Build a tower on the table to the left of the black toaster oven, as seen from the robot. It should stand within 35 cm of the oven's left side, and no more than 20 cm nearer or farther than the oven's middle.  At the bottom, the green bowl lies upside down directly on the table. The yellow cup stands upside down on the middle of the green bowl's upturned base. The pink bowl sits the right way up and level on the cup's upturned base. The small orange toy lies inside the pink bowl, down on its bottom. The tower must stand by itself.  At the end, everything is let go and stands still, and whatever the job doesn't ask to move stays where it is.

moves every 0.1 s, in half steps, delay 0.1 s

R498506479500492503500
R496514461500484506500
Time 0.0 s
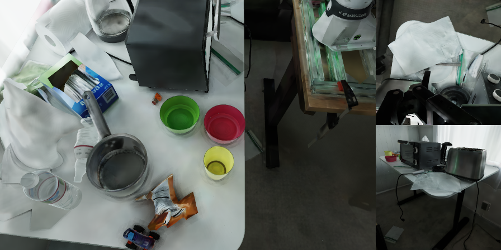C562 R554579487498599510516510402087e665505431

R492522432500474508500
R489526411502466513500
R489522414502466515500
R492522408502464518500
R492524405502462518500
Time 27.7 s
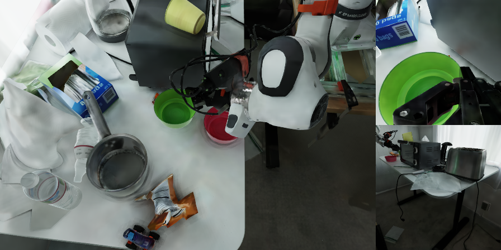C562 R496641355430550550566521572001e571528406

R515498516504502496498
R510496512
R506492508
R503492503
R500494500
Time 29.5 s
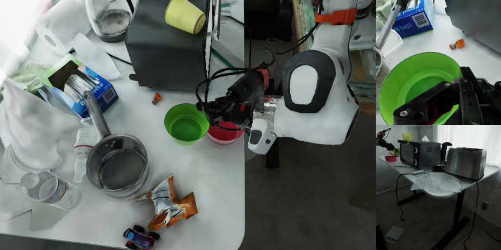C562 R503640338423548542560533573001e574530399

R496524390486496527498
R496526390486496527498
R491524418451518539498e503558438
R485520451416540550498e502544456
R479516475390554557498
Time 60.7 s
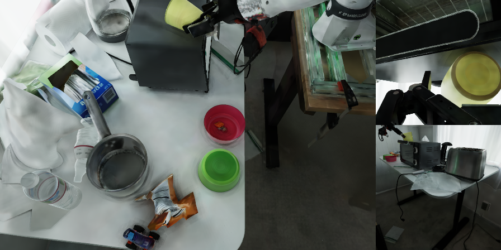C562 R498610390435561545444501417088e615499423

R484502491
R488494489
R491492492499502501460
R491494492499502501460
R494496495500502500460
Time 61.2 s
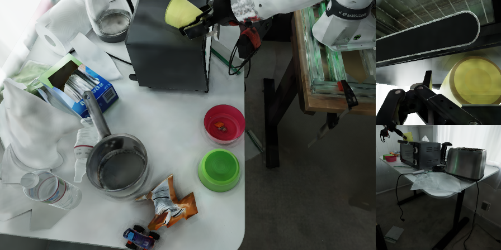C562 R497610389434561544444500417076e612500423

R497500494500502500460
R500500497501500499460
R503502500501500499460
R504502501503500500460
R504502501503500500460
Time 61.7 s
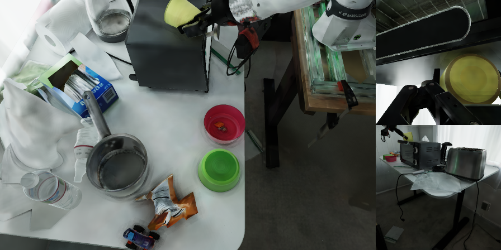C562 R496610388434561544444499417066e611500423

R504502501
hold
hold
hold
R503484500495500493490
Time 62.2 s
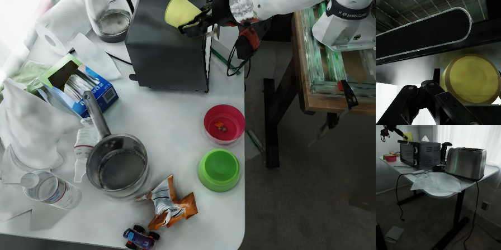C562 R496610388435561545444500417066e612499423

R503464500492500488490
R506436484483500477490
R509410473479500470490
R512412449475498468490
R515428427473496470490
R519454420475496474490
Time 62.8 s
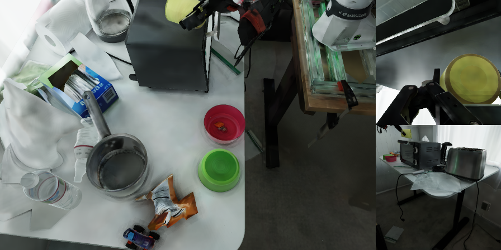C562 R498601382448576538443502418066e616499423

R522474414476496473490
R522484414479498470490
R519488414479500470490
R516490409478500468490
R513492403476500467490
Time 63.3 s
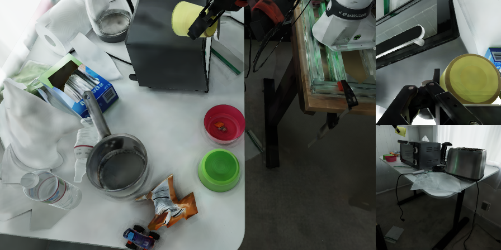C562 R504599366462588527444501417066e614499422

R513492406478500468490
R514492402476500467490
R514492399476500467490
R514490402478498468490
R513490400476498467490
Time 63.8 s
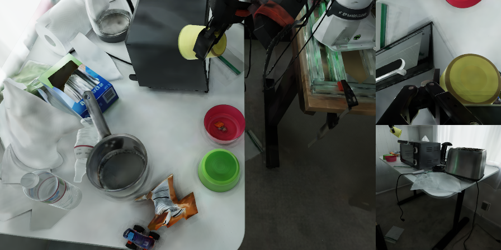C562 R509600350480597515444502417066e606502420

R516490397475500466490
R513490400476500467490
R512494399476500467490
R513500398475500466490
R512502402475500468490
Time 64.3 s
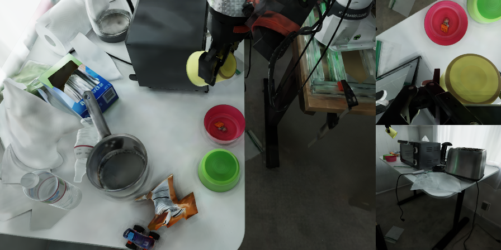C562 R514601333500600503444502417066e595507417

R510508401475500468490
R510514401473500467490
R510516406475500468490
R509528410473500467490
R507538416475502466490
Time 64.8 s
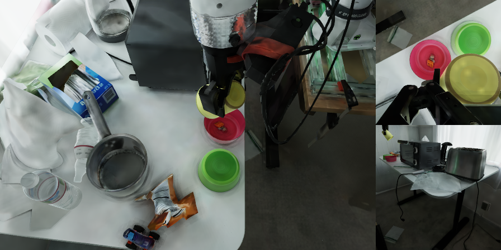C562 R518607317519598490445502417066e583515413

R504540422475502468490
R500552432475502468490
R499560439473502467490
R495558446473502470490
R494562451472502469490
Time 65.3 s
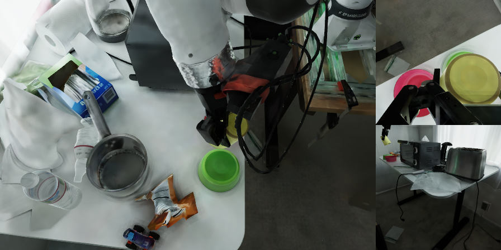C562 R522620307538590479446504416066e571526410

R490560455472504471490
R486550460475504474490e454568491
R482540464476506478490e463560490
R480530468480506484490
R479522475484504488490
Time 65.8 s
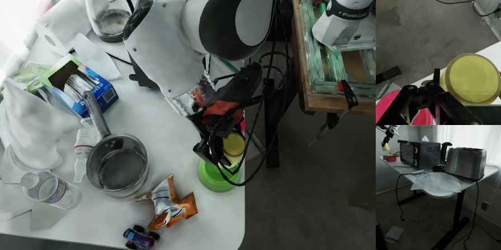C562 R524633302553579469446503416066e563538409

R479514481487504491490
R478504485490504493490
R480500489490504493490
R481498491491504495490
R483500492491504495490
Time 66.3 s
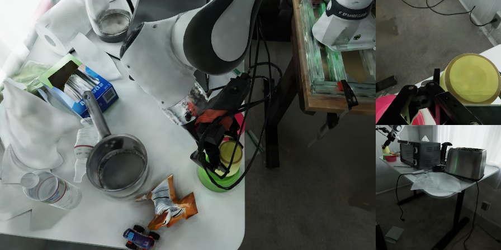C562 R524638300557574465446502416066e559544409

R481502494491504495490
R481502494491504495490
R481496496493504496490
R480490498494504497490
R480484498496504499490
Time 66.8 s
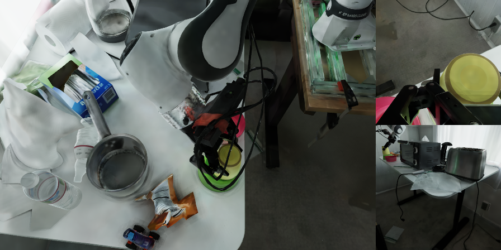C562 R524642300559572463446502416066e558547408

R481480496
R481480496
R483480498
R484484499
R490490502
